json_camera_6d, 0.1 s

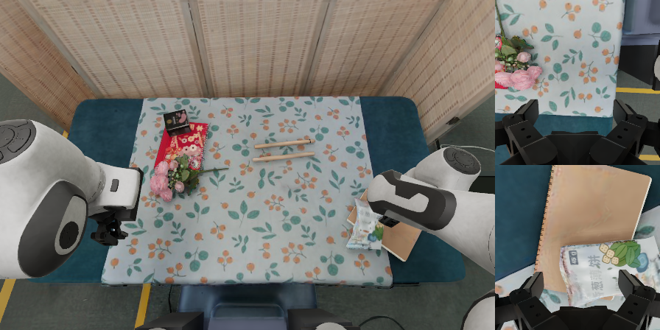R 432 133 801, 2 44 90, -42 82 -39, 84. L -271 110 575, -1 42 91, 1 91 -42, 85. Camera 878, -1 -41 -91
{"right": {"position": [0.432, 0.133, 0.801], "rotation": [0.906, 0.371, -0.205, -0.423, 0.819, -0.388], "gripper": 0.084}, "left": {"position": [-0.271, 0.110, 0.575], "rotation": [1.000, -0.003, 0.015, 0.009, 0.909, -0.416], "gripper": 0.085}}

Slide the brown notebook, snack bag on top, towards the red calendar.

{"right": {"position": [0.495, 0.182, 0.772], "rotation": [0.852, 0.475, -0.222, -0.524, 0.780, -0.342], "gripper": 0.085}, "left": {"position": [-0.271, 0.110, 0.575], "rotation": [1.000, -0.003, 0.015, 0.009, 0.909, -0.416], "gripper": 0.085}}
